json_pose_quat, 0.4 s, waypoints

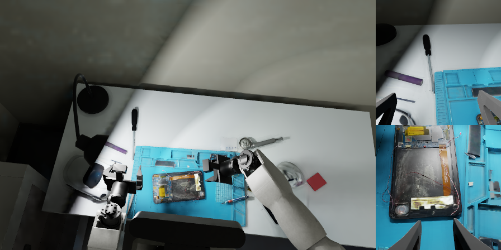R 456 -59 67, -9 64 -76, 99 15 1, 34. L 437 236 135, 91 -3 -40, -3 -100 -1, 89. Camera 70 -1 1326, 42 3 -91, 10 -99 2
{"right": {"position": [0.456, -0.059, 0.067], "rotation": [0.258, -0.612, -0.713, -0.227], "gripper": 0.034}, "left": {"position": [0.437, 0.236, 0.135], "rotation": [0.005, 0.837, -0.017, 0.546], "gripper": 0.089}}

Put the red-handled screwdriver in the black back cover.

{"right": {"position": [0.398, -0.208, 0.052], "rotation": [0.289, -0.552, -0.753, -0.211], "gripper": 0.035}}
